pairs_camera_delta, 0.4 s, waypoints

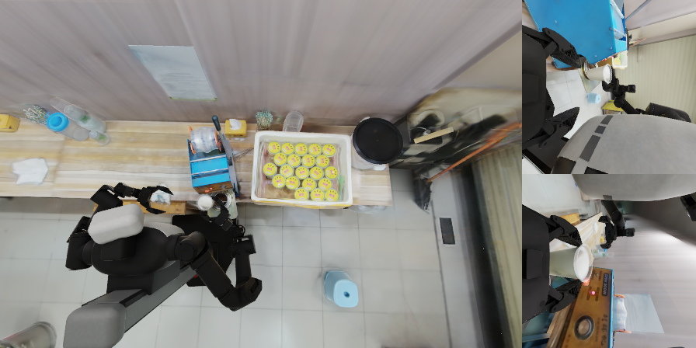R -316 155 1158, -77 -63 14, 64 -75 16, 77. L -493 164 1139, 91 36 23, -32 93 -20, 92. Camera 1456, -1 -22 -98

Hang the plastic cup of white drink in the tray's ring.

R: position x=+28 y=-8 z=+4 rotation rx=+0.0 ry=+1.2 rz=+4.7 grip=-3 | L: rotation rx=+0.0 ry=+0.1 rz=+0.0 grip=-1
